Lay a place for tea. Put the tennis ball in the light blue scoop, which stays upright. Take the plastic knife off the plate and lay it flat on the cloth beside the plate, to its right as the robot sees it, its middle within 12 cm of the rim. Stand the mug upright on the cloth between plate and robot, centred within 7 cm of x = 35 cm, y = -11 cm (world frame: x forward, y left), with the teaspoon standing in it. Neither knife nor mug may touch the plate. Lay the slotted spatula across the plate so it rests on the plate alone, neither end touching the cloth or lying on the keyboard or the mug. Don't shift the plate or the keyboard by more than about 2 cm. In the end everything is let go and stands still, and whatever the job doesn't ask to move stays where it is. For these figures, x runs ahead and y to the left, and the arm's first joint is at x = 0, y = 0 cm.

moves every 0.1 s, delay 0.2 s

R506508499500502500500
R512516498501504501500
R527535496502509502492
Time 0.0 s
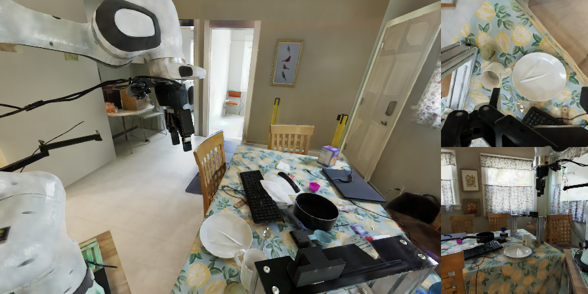C523 R478554361516598486449520584088e378499291

R540550493503513502492
R551563491503517503488
R556570489503519504494
R558573489503520504489
R559573490503520503494
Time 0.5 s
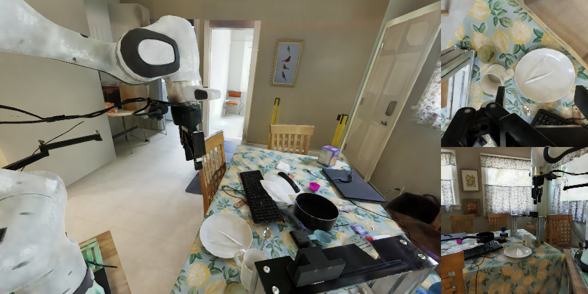C523 R488568359512599488459516590076e384495296

R559573491503520503487
R559572491503520503493
R559572491504520503487
R561572492504521503494
R562570493504521503489
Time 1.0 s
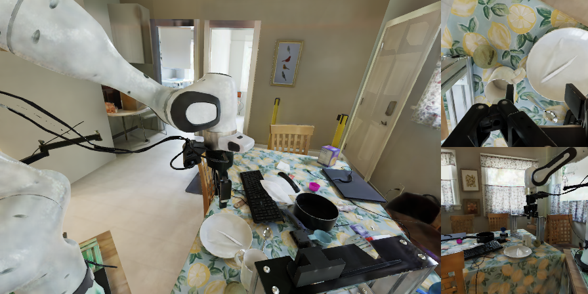C523 R510598355505600492483509598059e407489309

R564570495505521503494
R562568496505520502488
R560565497505519502494
R550552498504515501493
R540539499503512501500
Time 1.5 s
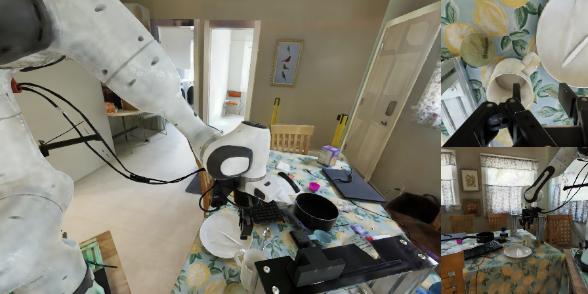C523 R527621351501600497504503600044e432490319

R528521501502508500500
R518508502501505500500
R511500503501503500500
R508496502501503499500
R505496501
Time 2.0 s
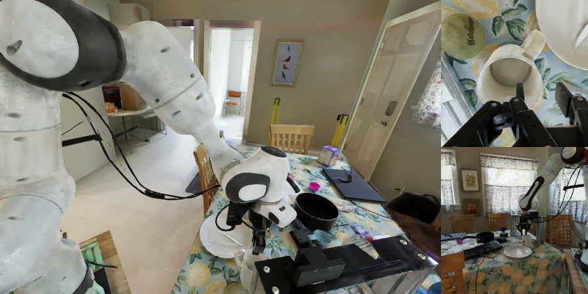C523 R538634351499600499515501599040e448496324

R504497501
R503498500
R502498500
hold
hold
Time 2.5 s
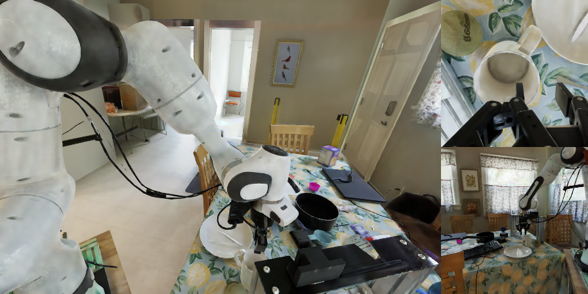C523 R539633351500600499517501599040e448496324

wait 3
R497508502
R496514503
R495516503
R497519503
R497518503
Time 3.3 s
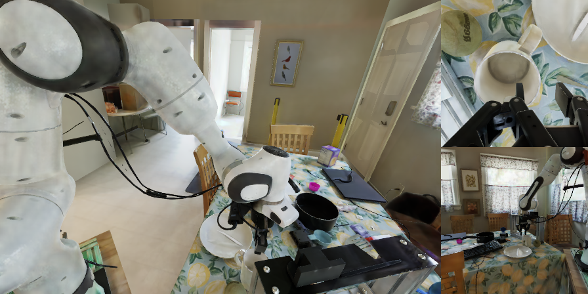C523 R539634351500600499517501599040e449497324

R498516502
R498515502
R498512502
R498511502
R498511502
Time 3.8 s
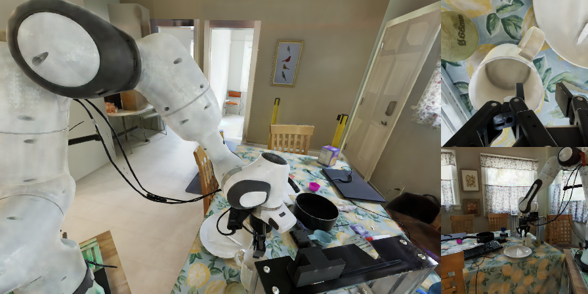C523 R539640351499600499517501599040e452498326

R498511502
R498509502
R498506502
R498504502
R498502502
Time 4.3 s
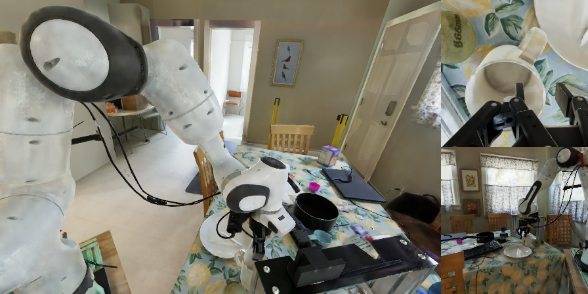C523 R538643351499600499517501598040e454500326

R499502502
R499502502
R498502502
R497502501
R497502500
hold
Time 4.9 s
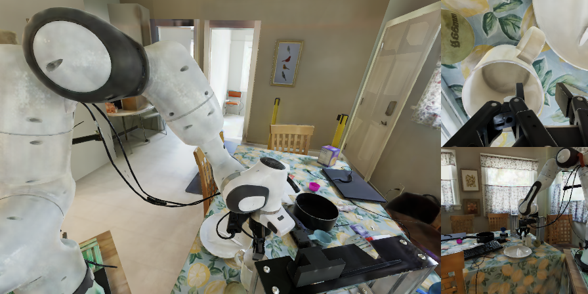C523 R539643352500600499517501599040e454500326

hold
hold
hold
hold
R500499500500500500460
R500499500500500500460
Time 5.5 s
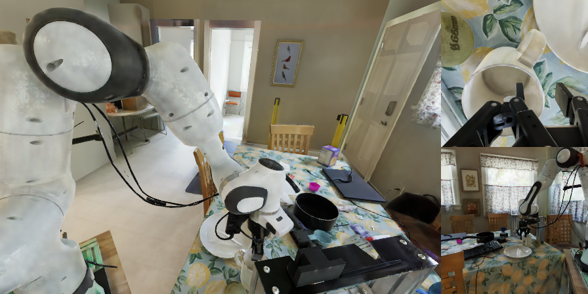C523 R538644352500600499517500599040e454500326

R500499500500500500464
R500499500500500500472
R500499500500500500481
R500499500500500500491
R500499500500500501495
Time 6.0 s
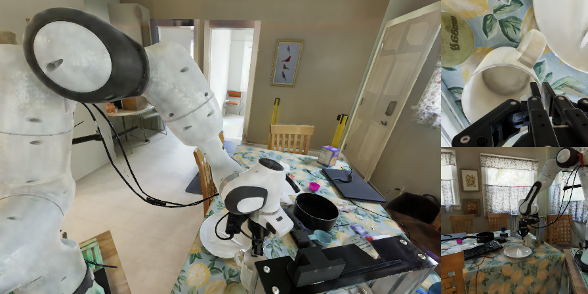C523 R538644352500600500517500599007e454500326

R500499500500500501495
R500499500500500501495
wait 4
R500488499
R500476499
R500458500
R500442501
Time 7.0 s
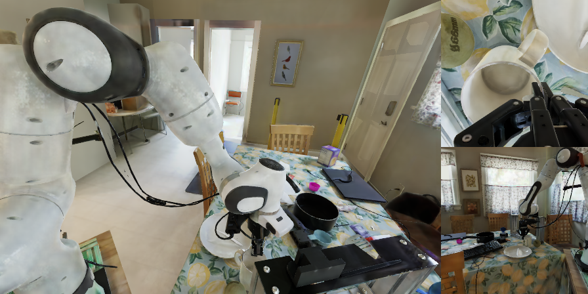C523 R538643352499600500518501598005e453499326

R489438503500503498495
R478439505500506498495
R459459503499511498495
R443478501499515498495
R427499494499519498495
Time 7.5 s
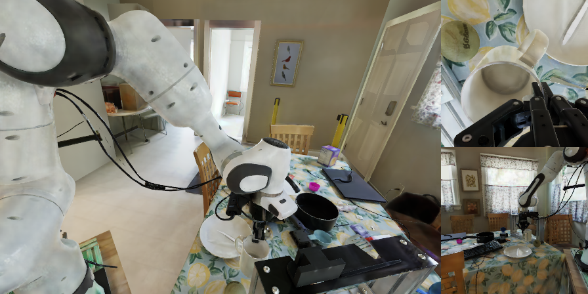C523 R536627353498600501521500598005e444494323

R419511488498521498495
R420517484498522496495
R424518483499521495495
R439513486499517495495
R453508488500513495495
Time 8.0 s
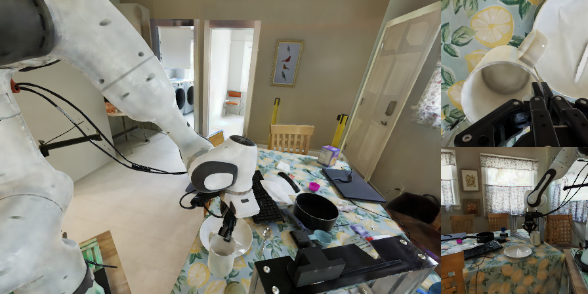C523 R511629352495600500544502590005e429489318

R474501493500508494495
R489496497500505494495
R498494500500502495495
R502493501500501495495
R503494501500500495495
